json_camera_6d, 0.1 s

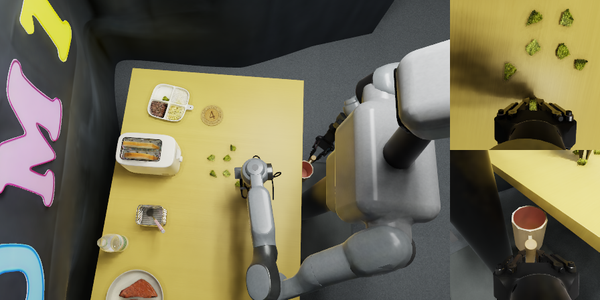R 395 45 1522, -45 72 53, -77 -61 19, 22. L 117 92 1408, 2 7 100, -7 -99 7, 15. Camera 1391, 0 -28 -96
{"right": {"position": [0.395, 0.045, 1.522], "rotation": [-0.459, 0.321, -0.829, -0.768, -0.612, 0.188], "gripper": 0.022}, "left": {"position": [0.117, 0.092, 1.408], "rotation": [-0.997, 0.076, 0.018, -0.075, -0.994, 0.075], "gripper": 0.015}}

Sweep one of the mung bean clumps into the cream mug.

{"right": {"position": [0.396, 0.045, 1.522], "rotation": [-0.459, 0.321, -0.828, -0.768, -0.612, 0.188], "gripper": 0.000}, "left": {"position": [0.153, 0.088, 1.410], "rotation": [-0.995, 0.079, 0.055, -0.075, -0.994, 0.076], "gripper": 0.016}}
